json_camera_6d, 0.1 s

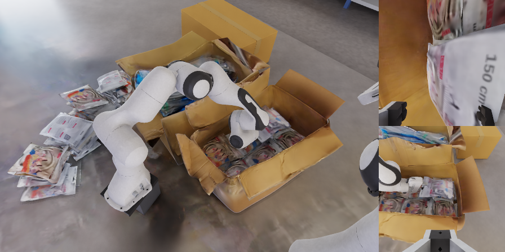R 658 -120 917, -28 25 93, 81 -45 37, 0. L 380 8 1344, 58 -23 78, -41 74 53, 75. Camera 1257, 0 -62 -78
{"right": {"position": [0.658, -0.120, 0.917], "rotation": [-0.514, -0.854, 0.079, 0.812, -0.455, 0.367], "gripper": 0.000}, "left": {"position": [0.380, 0.008, 1.344], "rotation": [0.698, 0.634, -0.333, -0.415, 0.737, 0.533], "gripper": 0.075}}

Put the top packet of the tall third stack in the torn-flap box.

{"right": {"position": [0.658, -0.120, 0.917], "rotation": [-0.514, -0.854, 0.080, 0.812, -0.454, 0.366], "gripper": 0.000}, "left": {"position": [0.364, 0.017, 1.325], "rotation": [0.699, 0.633, -0.333, -0.413, 0.737, 0.534], "gripper": 0.078}}
